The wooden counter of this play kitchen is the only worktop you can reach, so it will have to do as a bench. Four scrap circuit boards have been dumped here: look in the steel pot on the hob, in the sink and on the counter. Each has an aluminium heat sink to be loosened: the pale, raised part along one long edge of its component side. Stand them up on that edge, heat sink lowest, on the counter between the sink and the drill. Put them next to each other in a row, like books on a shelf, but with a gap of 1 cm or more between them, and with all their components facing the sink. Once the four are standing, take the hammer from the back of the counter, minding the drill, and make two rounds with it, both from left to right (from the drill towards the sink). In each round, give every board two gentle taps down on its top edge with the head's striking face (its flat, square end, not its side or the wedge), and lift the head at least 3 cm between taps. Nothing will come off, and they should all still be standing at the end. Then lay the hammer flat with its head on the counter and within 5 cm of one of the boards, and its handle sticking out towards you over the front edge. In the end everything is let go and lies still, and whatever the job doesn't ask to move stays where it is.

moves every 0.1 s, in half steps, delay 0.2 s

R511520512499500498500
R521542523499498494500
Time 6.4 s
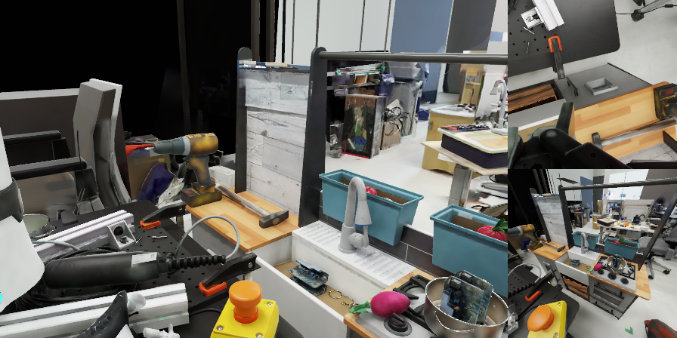C518 R444478425481596522459472587090e371426328

R543582545497496490500
R559614561495494487500
R572638574492492486500
R580652580491490484500
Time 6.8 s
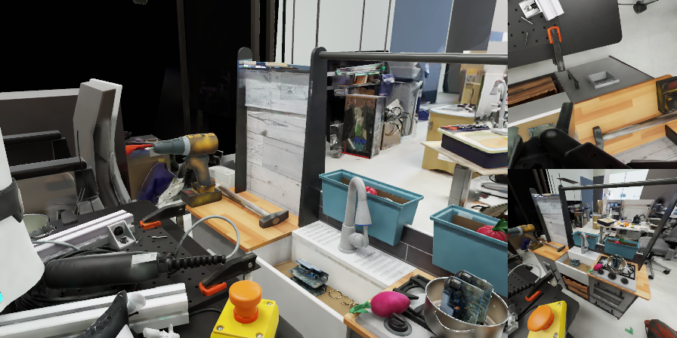C518 R449486430486596523458473587090e374424331

R583656582490490482500
R586658583489490483500
R589658584489490483500
R592656584490490482500
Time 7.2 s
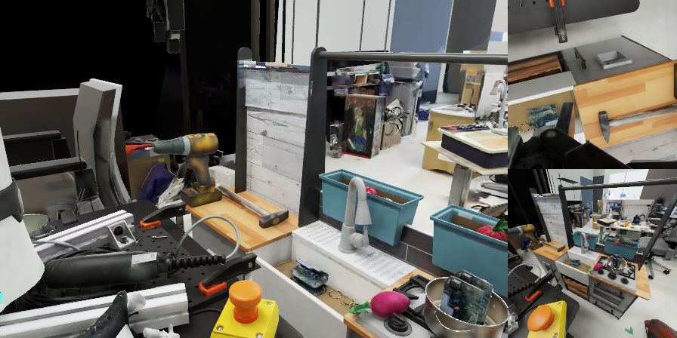C518 R460509442495598520453480586090e385417343

R594658585491490484500
R594656590491492484500
R594656597492494486500
R593656604492496486500
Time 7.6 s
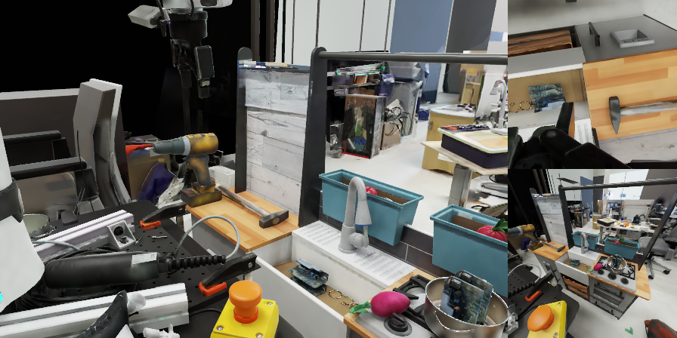C518 R472532452505599515447490584090e404413360

R588652603496496489500
R584646600497496490500
R572618582499498494500
R560592568499500494500
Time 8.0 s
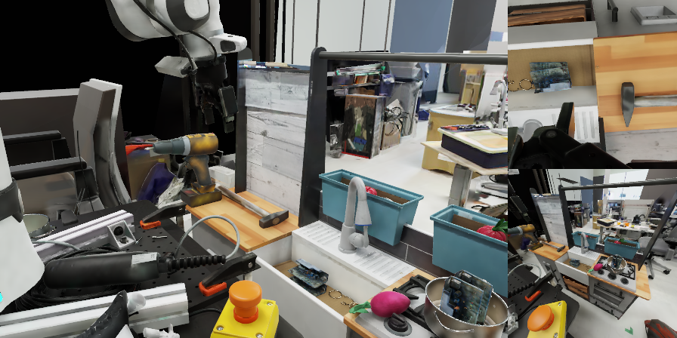C518 R483553464513598511443498582090e426417377

R540554549
R525524534
R515504524
R513496516
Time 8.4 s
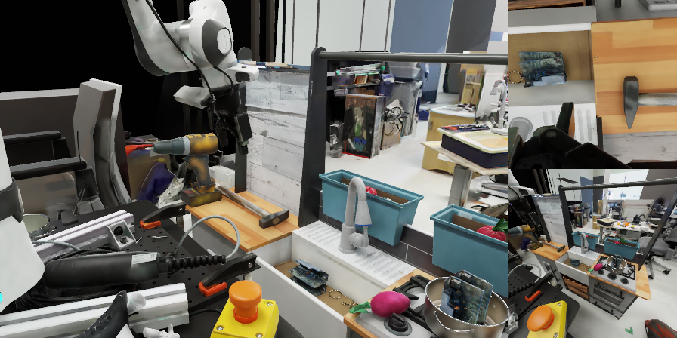C518 R489565471514598511443499582090e439424387

R509496509
R505502502
R501504497
R500506496
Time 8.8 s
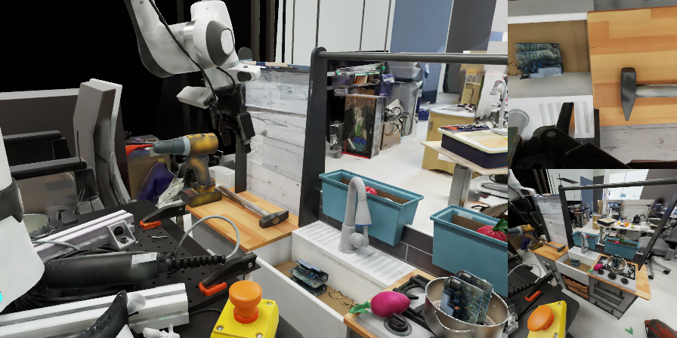C518 R491564473516598512443500582090e440425388

R498504496
hold
hold
hold
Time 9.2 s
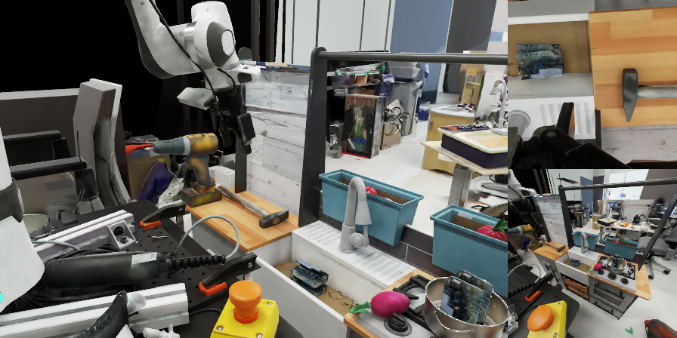C518 R491565472516598511443500582090e440425388

hold
R513520495500498500482
R525544491501498497482
R550586484504496495484
R567622482508494493495
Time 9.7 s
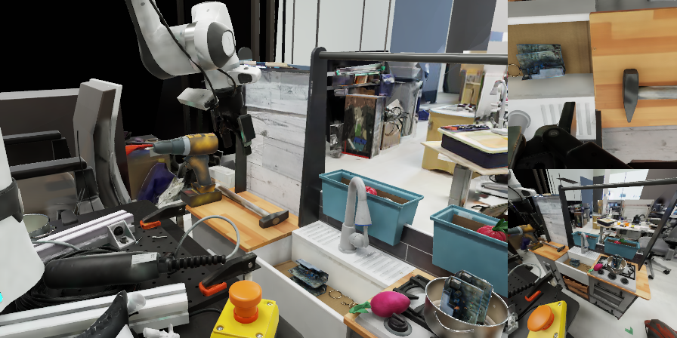C518 R492566471516598510443501582078e442427390

R581652481509494495500
R588670482511492494500
R593674486511492494500
R594676489511492492500
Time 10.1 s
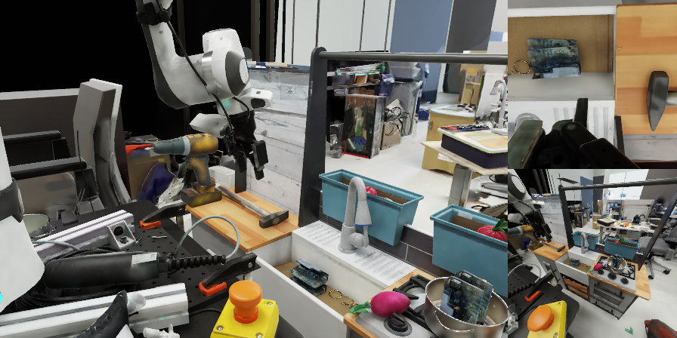C518 R503584466520597513441501581072e450437396

R596674493513492491500
R597672495512490489500
R594664497512488489500
R591654496512488489500
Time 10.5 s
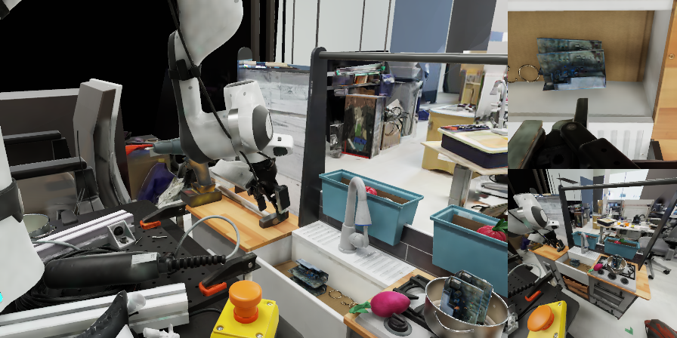C518 R516610460522596516439501580072e461457406

R576624502511488492500
R565594506512490493500
R547554511511494494500
R533522514510496497500
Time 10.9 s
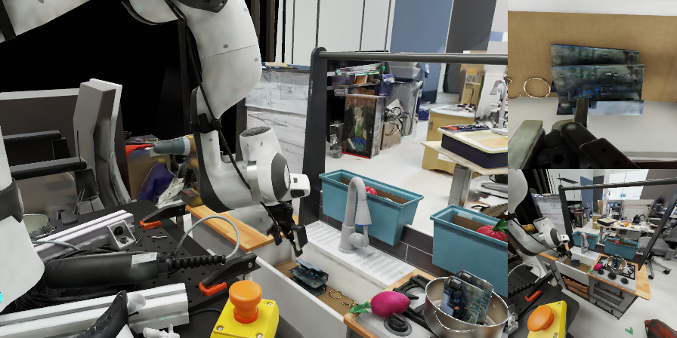C518 R526630457525595519436502577072e468477409

R520504516508496498500
R512494514508496498500
R507494510506496499500
R506494506506498499500
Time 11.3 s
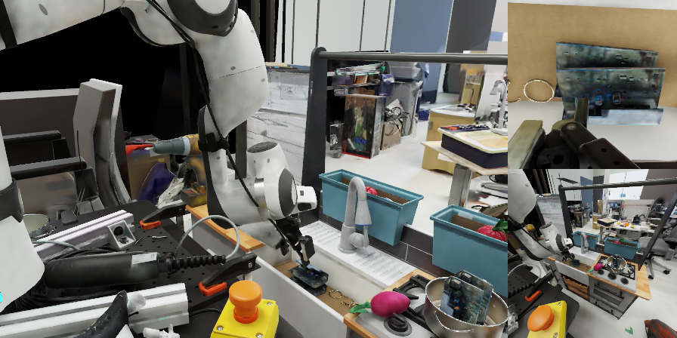C518 R529634458526594520436501577072e470484409

R505496504
R503498501
hold
hold
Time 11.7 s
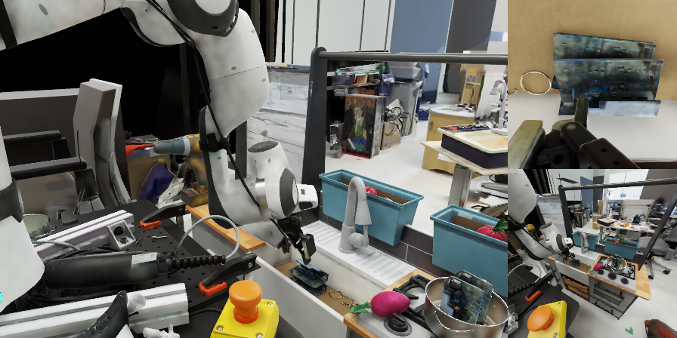C518 R530633459527594523435500576072e470484409

hold
hold
hold
hold
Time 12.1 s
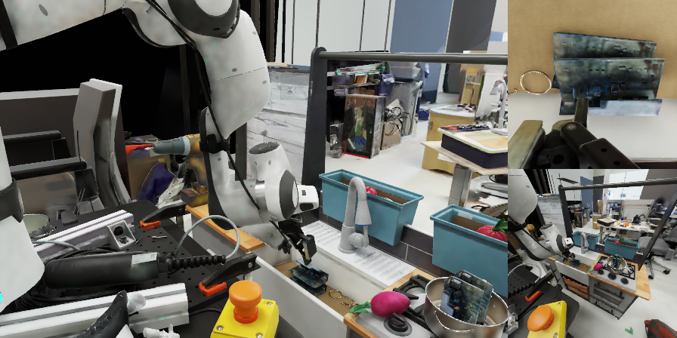C518 R530633459527593524435499576072e470484408

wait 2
R507516505501498502500
R514530513504496503500
R521548518505496504500
R531562519
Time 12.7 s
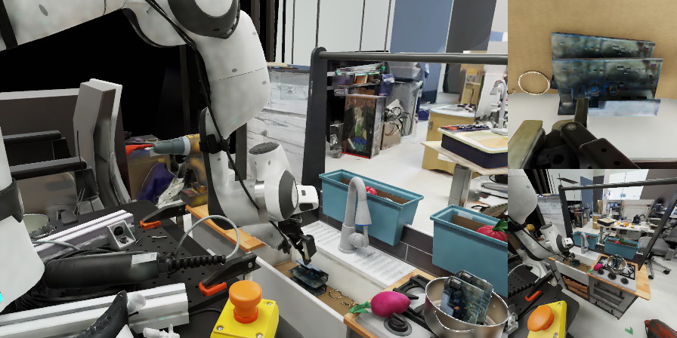C518 R530634460526593525434498575072e471486407

R532562517
R530558518
R522542515
R516526512
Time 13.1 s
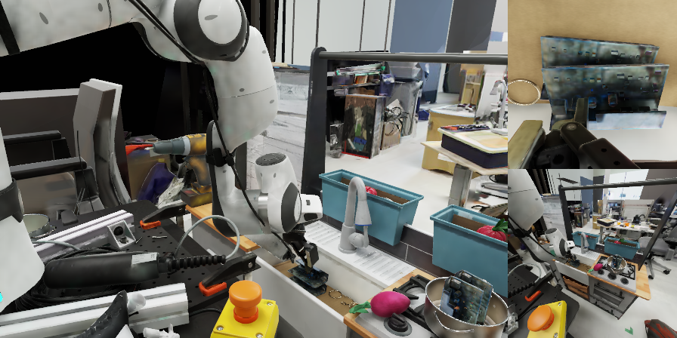C518 R532642462524593526434496575072e475493403

R513514507
R511508503
R510504501
R507504501
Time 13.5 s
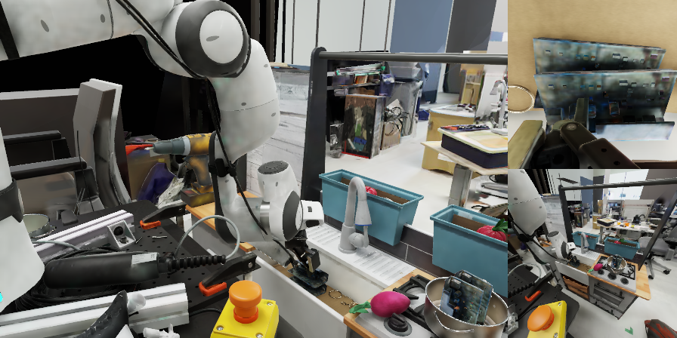C518 R533644463524593527434495575072e475497403

R504504500
R504504498
R501504497
hold
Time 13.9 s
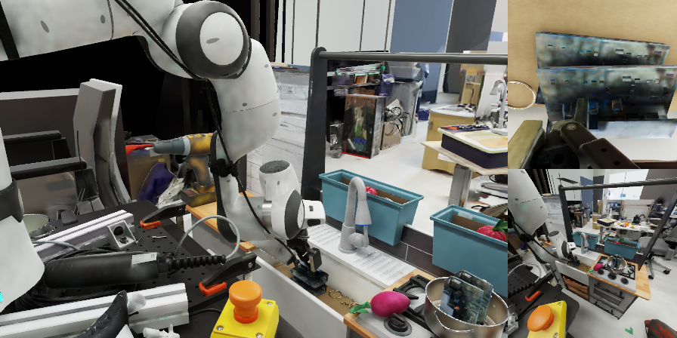C518 R534645463524593526433497574072e475498402

hold
hold
hold
hold
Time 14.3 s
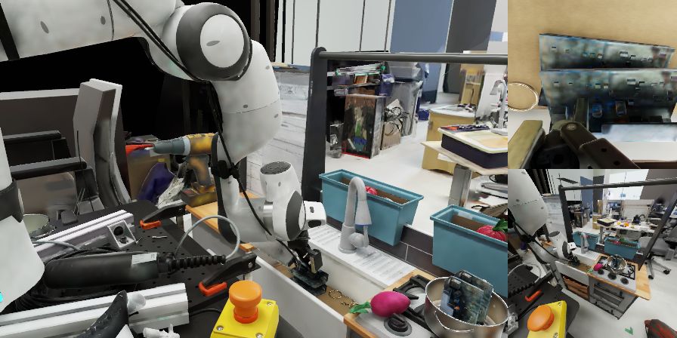C518 R534645463524593526433497574072e476498402

hold
hold
R500498500500500500460
R500498500500500500460
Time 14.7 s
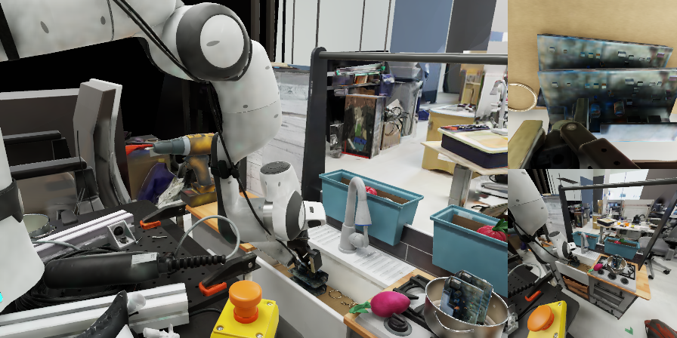C518 R534645463524593526433496575072e476498402

R500498500500500500460
R500498500500500500460
R500498500500500500460
R500498500500500500460
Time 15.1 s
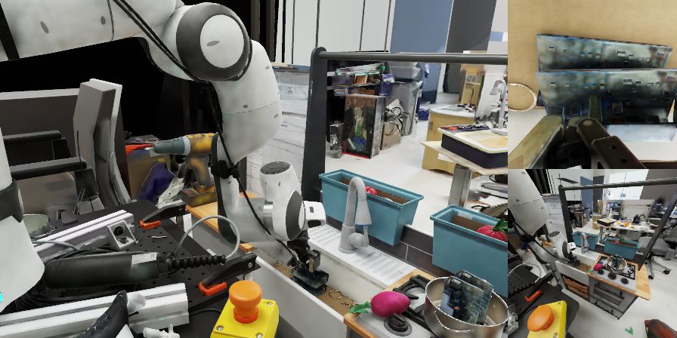C518 R534645463524593526434496575056e476498402

R500498500500500500460
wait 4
R493478492
R489460483
R477434467501502502490
R467414452500504504490
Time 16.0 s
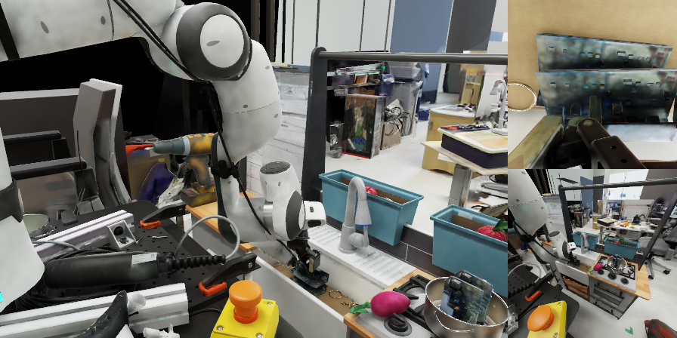C518 R534644463524593526434496575055e476496402

R462378450501516522490
R460348456500528538490
R453336473503540555490
R449332487504542562490
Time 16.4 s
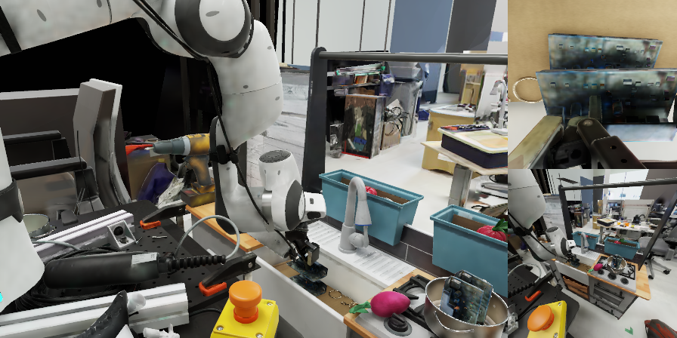C518 R531634460519595526440490580055e478485395

R427372517506542565490
R401418549505542568490
R379466587506542570490
R373494610508544569490
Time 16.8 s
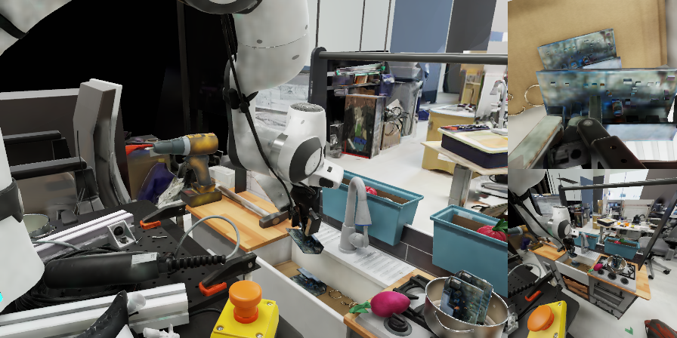C518 R528611460496596526469474591055e484471377

R381506624509548570490
R394514628509552570490
R404516630507552571490
R406516633506554570490
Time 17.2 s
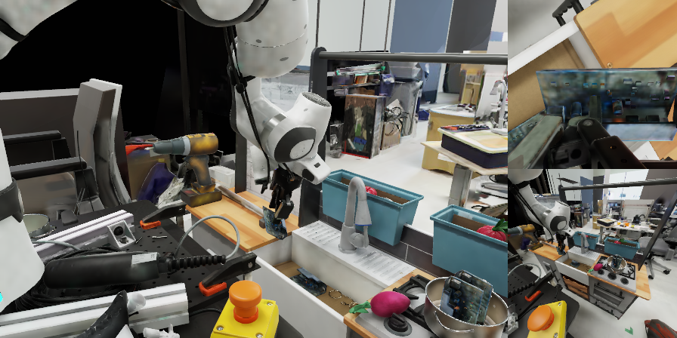C518 R510608476471590533500466594055e485475376

R408514637507554571490
R405512639507554571490
R406510638507554571490
R406510638507554571490
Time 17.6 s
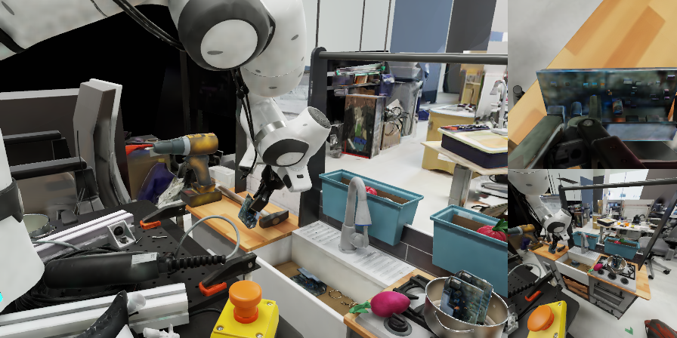C518 R496608494453576545536470588055e485486380

R405510636507554571490
R408510637507554571490
R417536627506546561490
R427560617504540550490e446608577
